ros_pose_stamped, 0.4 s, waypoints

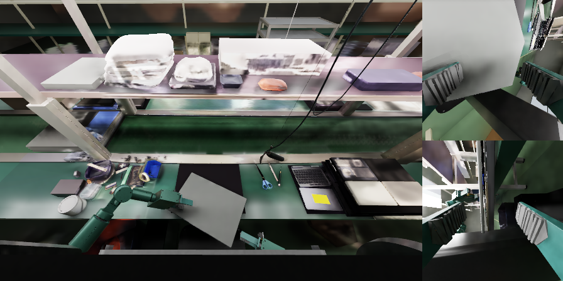R 129 -152 15, 45 88 -15, -6 -13 -99, 70. L 257 134 76, 0 -77 -64, 0 -64 77, 80. Base. Camera 60 1 821, 64 0 -77, 0 -100 0
right_pose: {position: {x: 0.1286, y: -0.1524, z: 0.0148}, orientation: {x: -0.737, y: 0.175, z: -0.153, w: 0.635}}
right_gripper: {position: 0.0701}
left_pose: {position: {x: 0.2574, y: 0.1340, z: 0.0758}, orientation: {x: 0.906, y: 0.001, z: -0.001, w: 0.424}}
left_gripper: {position: 0.0800}
base: {forward: 0.0000, left: 0.0000, turn_left: 0.000}

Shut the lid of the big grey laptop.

right_pose: {position: {x: 0.1350, y: -0.1392, z: 0.0148}, orientation: {x: -0.736, y: 0.175, z: -0.153, w: 0.636}}
right_gripper: {position: 0.0653}
left_pose: {position: {x: 0.2564, y: 0.1341, z: 0.0927}, orientation: {x: 0.904, y: 0.004, z: -0.003, w: 0.427}}
